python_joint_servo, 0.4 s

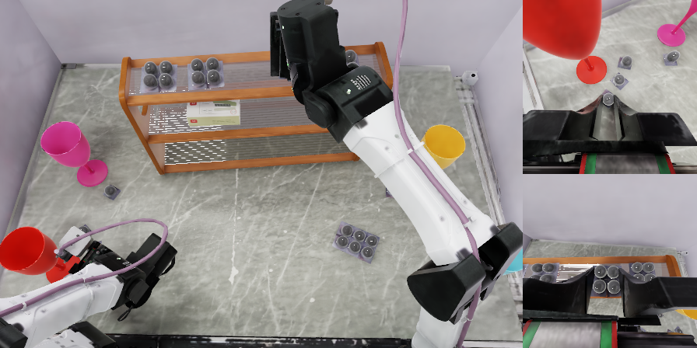R joints 35 112 122 -34 28 12, 488 -56 350, 93 7 -36, 7 -100 -1, 50. L joints -30 76 19 -38 -64 -93, 180 353 31, 43 78 -46, 87 -48 -1, 23. Camera -4 -7 852, 44 1 -90, 2 -100 -1
right.servo_j([0.611, 1.953, 2.123, -0.589, 0.495, 0.217])
right.gripper.move(0.050)
left.servo_j([-0.531, 1.323, 0.339, -0.656, -1.110, -1.627])
left.gripper.move(0.023)

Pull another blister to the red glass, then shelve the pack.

right.servo_j([0.577, 1.962, 2.024, -0.484, 0.450, 0.188])
right.gripper.move(0.044)
left.gripper.move(0.018)
